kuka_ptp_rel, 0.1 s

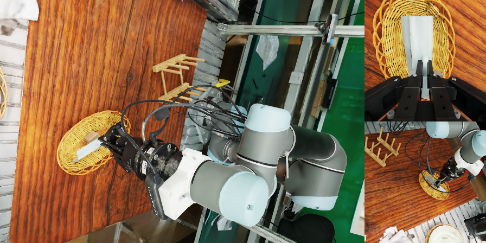R joints -4 -70 81 -99 -87 -32, 621 88 95, -3 4 -100, 50 -86 -5, 9. Camera 988 -68 578, -80 12 -58, -59 -20 78

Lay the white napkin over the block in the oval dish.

PTP_REL {A1 -0.25, A2 0.35, A3 0.17, A4 -0.51, A5 -0.01, A6 -0.24}
GRIP(0.4)
